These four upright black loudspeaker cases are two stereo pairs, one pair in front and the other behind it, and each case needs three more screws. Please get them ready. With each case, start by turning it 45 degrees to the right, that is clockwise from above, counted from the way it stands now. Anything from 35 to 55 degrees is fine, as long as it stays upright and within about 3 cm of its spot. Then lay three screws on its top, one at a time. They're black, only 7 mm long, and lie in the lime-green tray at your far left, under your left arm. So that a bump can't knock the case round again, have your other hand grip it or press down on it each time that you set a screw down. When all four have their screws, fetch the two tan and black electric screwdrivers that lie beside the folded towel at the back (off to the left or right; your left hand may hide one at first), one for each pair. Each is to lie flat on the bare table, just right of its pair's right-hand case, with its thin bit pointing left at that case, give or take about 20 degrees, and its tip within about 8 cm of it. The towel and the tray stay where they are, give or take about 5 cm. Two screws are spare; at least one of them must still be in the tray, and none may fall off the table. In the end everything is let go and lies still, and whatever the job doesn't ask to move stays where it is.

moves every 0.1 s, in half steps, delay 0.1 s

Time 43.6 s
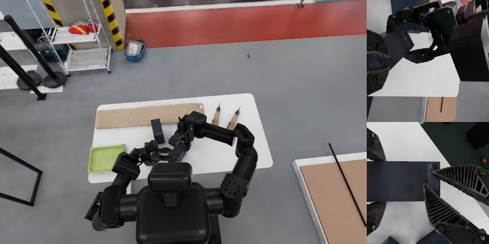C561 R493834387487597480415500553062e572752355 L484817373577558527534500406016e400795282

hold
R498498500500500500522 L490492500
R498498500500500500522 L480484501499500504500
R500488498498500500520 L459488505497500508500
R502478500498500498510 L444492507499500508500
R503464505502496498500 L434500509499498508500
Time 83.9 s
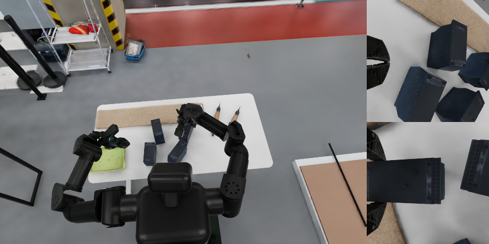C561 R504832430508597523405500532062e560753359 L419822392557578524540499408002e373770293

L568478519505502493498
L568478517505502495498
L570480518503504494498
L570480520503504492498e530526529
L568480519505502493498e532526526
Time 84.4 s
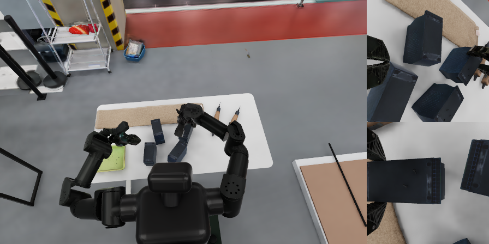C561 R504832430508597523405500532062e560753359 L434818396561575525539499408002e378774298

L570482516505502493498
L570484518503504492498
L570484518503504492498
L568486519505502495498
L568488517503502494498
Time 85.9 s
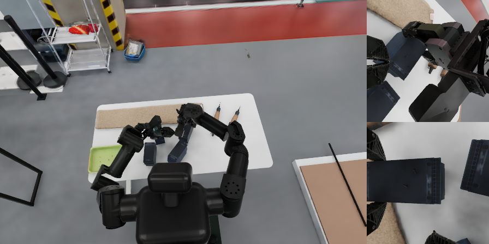C561 R504832430508597523405500532062e560753359 L487816408574561527534500406002e405787316

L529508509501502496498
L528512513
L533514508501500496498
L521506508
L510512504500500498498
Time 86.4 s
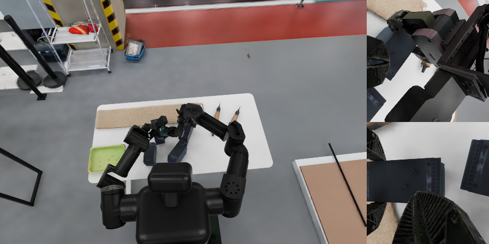C561 R504832430508597523405500532062e560753359 L495819410576559527534499406002e410789317

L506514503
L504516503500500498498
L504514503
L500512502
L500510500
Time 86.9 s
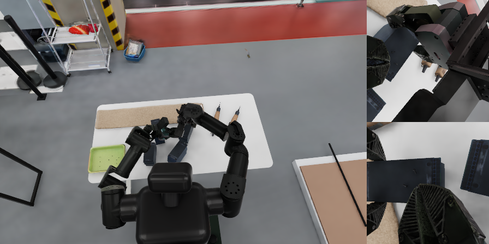C561 R504832430508597523405500532062e560753359 L496823410577558527534499406002e411790317

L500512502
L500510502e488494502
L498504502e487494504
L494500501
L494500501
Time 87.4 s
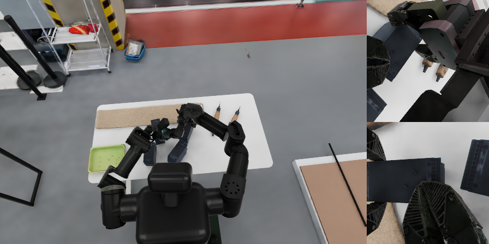C561 R504832430508597523405500532062e560753359 L497825410577557527534500406002e411790317

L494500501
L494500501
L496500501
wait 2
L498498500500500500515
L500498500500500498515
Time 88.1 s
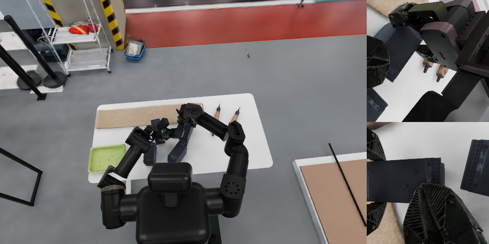C561 R504832430508597523405500532062e560753359 L496825410577558527534500406004e410789317

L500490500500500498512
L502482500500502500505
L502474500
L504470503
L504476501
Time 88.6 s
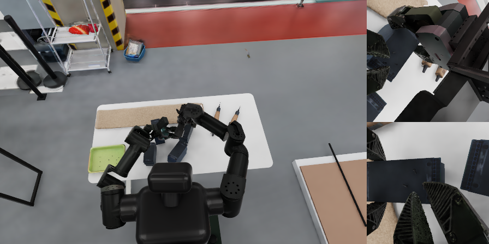C561 R504832430508597523405500532062e560753359 L496821410577558527533499406016e410789318

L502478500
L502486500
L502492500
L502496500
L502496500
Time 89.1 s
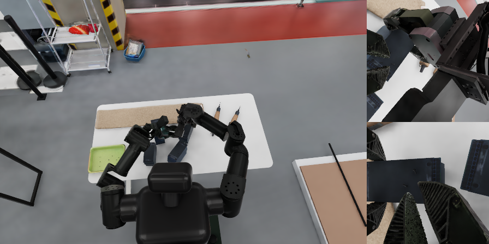C561 R504832430508597523405500532062e560753359 L496819411577558527533500406016e410788319

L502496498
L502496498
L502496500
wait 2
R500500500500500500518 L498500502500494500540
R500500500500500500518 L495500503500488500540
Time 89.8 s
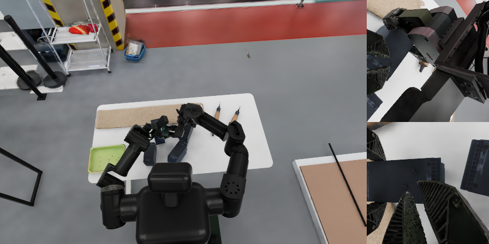C561 R504832430508597523405500532062e560752359 L495819411577558528535500406026e410789317

R500480500500500500516 L487498504500480500540
R500462500500500500508 L481498507500476500539
R499454504495510505500 L474498508500474500528
R506458503487520508500 L472498510500472500517
R501466504480526509500 L472496510500470500506
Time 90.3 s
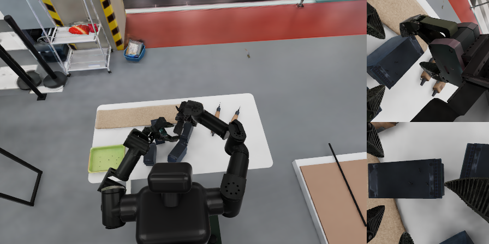C561 R505825429507598517408500538079e559750360 L489818413568558544554500416082e412792312

R489472504480528511500 L474498510500470500500
R486478502480530513500 L474498508500472500500e516514478
R488482502479530515500 L474498508500472500500e517512483
R486484502481528515500 L474496508500472500500
R486484502481528515500 L477498506498472500500
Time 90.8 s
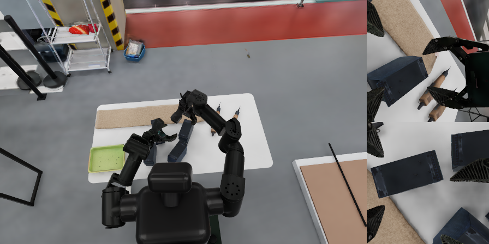C561 R502820429498600497421500561079e552748362 L481818416553559561575500434083e418796306

R484486501481528517500 L474498510498470500500
R483486503483530519500 L474498510500470500500
R484488501483530519500 L474498508500472498500e531510485
R484490499483528519500e495490503 L474500508498472498500e528506488
R482492499485528520500e506494501 L472500508498472500500
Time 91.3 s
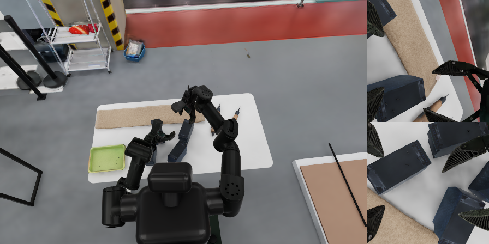C561 R497817429477596483440500580079e548747362 L473818419535560572590500456083e427799302

R489492504487528518500 L479498507500472500500
R491496503489530520500 L474500508500470500500
R493500503488530522500 L474502508498470498500
R492498501490528525500 L472502508498472498500
R489498502490530525500 L470502509498472500500
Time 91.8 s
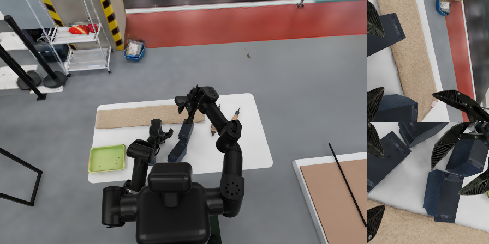C561 R493815430455587482463499593079e553750361 L466818421514560579598500482083e435800301

R492500501490530523500 L472502510498472500500
R490500500492528523500 L472502510498472500500
R490498500494528525500 L470504509498472500500
R492500499496528526500 L472504510500472500500
R498502498498516514500 L485504506500484500500
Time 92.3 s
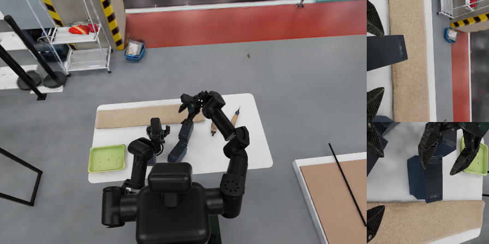C561 R488814430433574493488499599079e563757356 L457819423492561579600500510083e434800303

R498504498498514512500 L493506505498488500500
R493498503499520516500 L485506506498482500500e494496511
R500504498498518514500 L489506506500484500500
R500502498498514512500 L489510502500488502500
R500500500500514512500 L494512501500488500500
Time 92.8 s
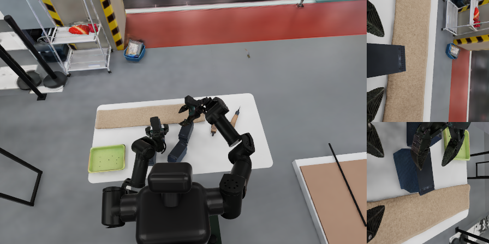C561 R486813431424564503503499600079e569764351 L453820425482561577597500523083e433799304

R504504501500512510500 L498512500498490500500e485498508
R506506499499510508500 L502514498e472496508
R504502501499508506500 L500512502
R506502501 L500508500
R508502501 L500504500e490500500
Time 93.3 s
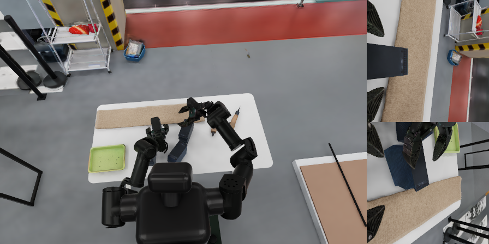C561 R485814430420560507509500600079e572767348 L454823425479562576596500526083e431799305

R508502501 Le490500500
R508502501
R506502501
R504502501
hold
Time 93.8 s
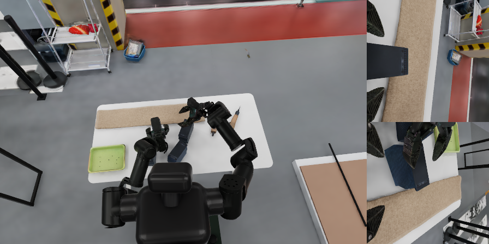C561 R486814431421560508509500600079e572767347 L454823425479562576596500526083e430799305

hold
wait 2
R500500500500500500460 L498514498
R500500500500500500460 L499524496
R500500500500500500460 L499528494
R500500500500500500460 L501516496e463494504
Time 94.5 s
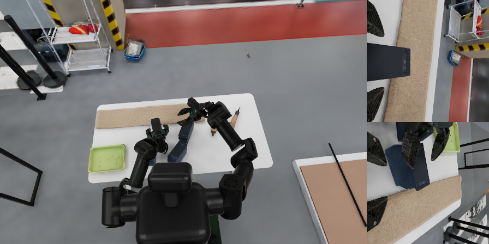C561 R486814431421560508510500600041e572767347 L453826424479562576596500527083e428799305

R500500500500500500460 L500512498e456492511
R500500500500500500470 L498512502
R500500500500500500486 L502514498
L502514498
L500516498e470492507
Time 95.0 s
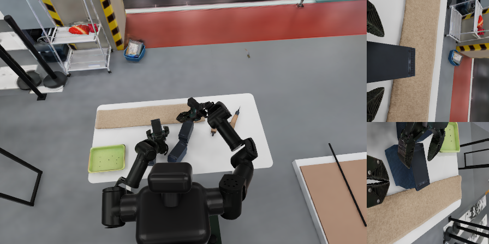C561 R486814431421560508510500600000e572767347 L453829424479562576596500527083e423798306

L500514500e464490510
L498508502
hold
hold
hold
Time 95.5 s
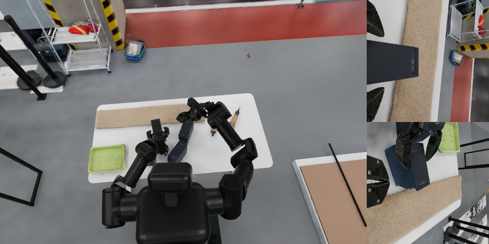C561 R486814431421560508510500600000e572767347 L453831424479562576596500526083e419797307

hold
L500500500500500500460
L500500500500500500460
L500500500500500500460
L500500500500500500460
L500500500500500500460
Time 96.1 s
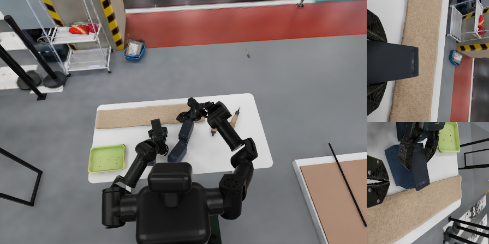C561 R486814431421560508510500600000e572767347 L453831424479562576596500526062e419797307

L500500500500500500460
L500496500500506500490
L500494500500510500490
L502494500500518500490
L504492501502526498490
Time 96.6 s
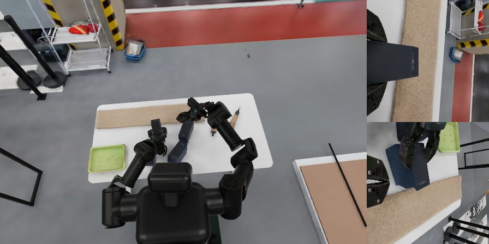C561 R486814431421560508510500600000e572767347 L453831424485562577598501519062e414795307

L504492503502530498490e435476503
L502492502502532500490e434472507
L501492504502534500490
L501492504502534500490
L501492504502534500490
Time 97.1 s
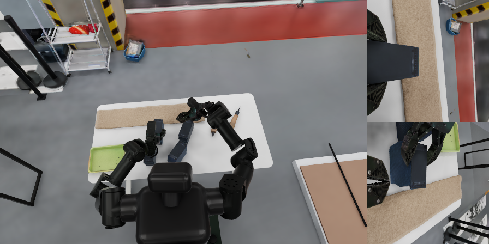C561 R486814431421560508510500600000e572767347 L455831424509562578599499489062e400789307

L502492502502534502490
L500492502502534502490
L499492504502532500490
L495494507502528500490
L497496506502526500490
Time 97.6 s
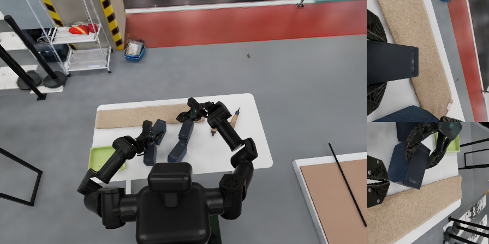C561 R486814431421560508510500600000e572767347 L456831423535562570590499457062e389781309

L497498506502520500490
L499500504502514500490
L502500502502508500490
hold
hold
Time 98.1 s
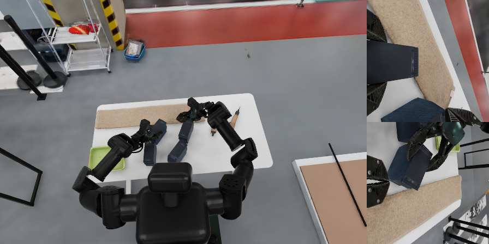C561 R486814431421560508510500600000e572767347 L456831423541561568586500449062e385777310

hold
L502498502500500500522
L502498502500500500522
L502492500500500500520
L502488498500500500509
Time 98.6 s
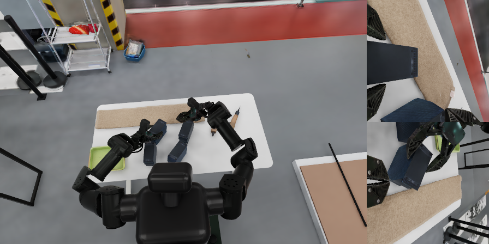C561 R486814431421560508510500600000e572767347 L456831423540562568586500449081e385777310

L502474502
L498466502
L497464504
L497470504
L498482502
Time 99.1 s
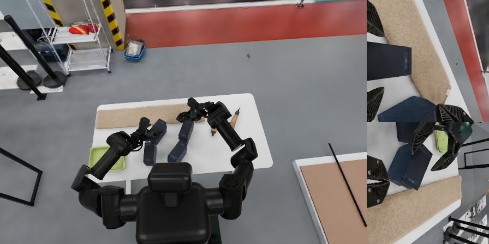C561 R486814431421560508510500600000e572767347 L456825423541562567586500449083e385776311

L498492502
hold
hold
R496500499 L494480497498502502460
R492500501 L491464494498506502460
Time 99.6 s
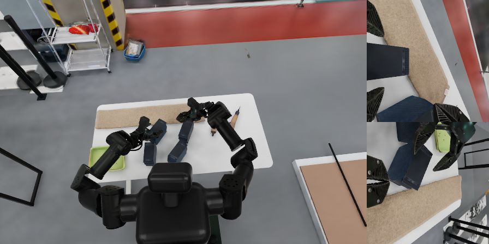C561 R486814431421560508510500600000e572768347 L456824422541563566585499448077e383774311

R484502499 L471458489497510504460
R476502498 L456474474493514505460
R470500497 L444488470495516507471
R470500499 L440500468495516507482
R468500499 L439510466493516507493
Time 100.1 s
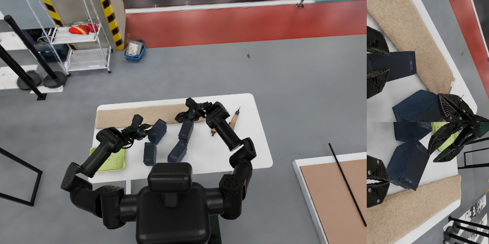C561 R482814431421560508510500599000e570768348 L446818416547567557578499437019e375765309

R468502499 L439514466493516507500
R468502499 L441518466494514509500
R470502499 L439522466494514509500
R470502497 L443522464493516507500
R470502497 L439526464492516509500
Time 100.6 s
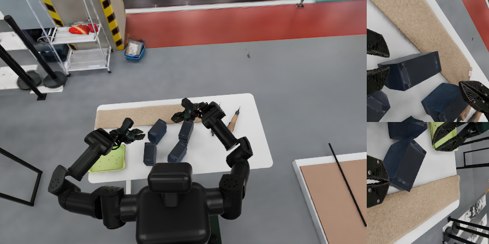C561 R477815431421560508510500599000e566768349 L432822407551573545567499426017e368756303

R468502497 L441526466494516509500
R468500499 L441526466494516509500
R468502499 L441528464492516509500
R468502499 L443530464492514509500
R470502497 L443530466494514509500
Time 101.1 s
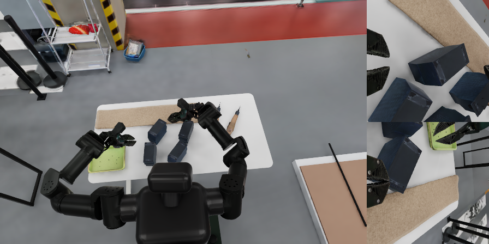C561 R471816431421560508510500599000e562769350 L418828398552579533554500416017e364751298

R470502497 L443532464494516509500
R470502499 L443534464494516509500
R468502497 L445534465494514509500
R468502497 L445534465494514509500
R470504497 L445536465496516510500
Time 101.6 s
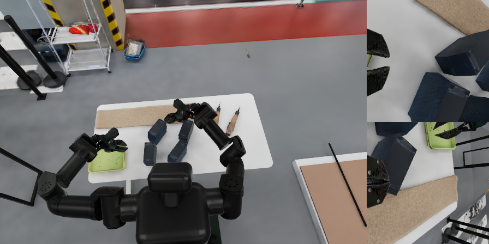C561 R465818431421560508510500599000e558769351 L405836389550584522541500409017e363749296

R470506499 L445538465496514510500
R470504499 L447538463495512507500
R478500498 L467524476497508506500e503510494
R482502497 L472524483497506506500e503514496
R482504499 L478524484497508504500
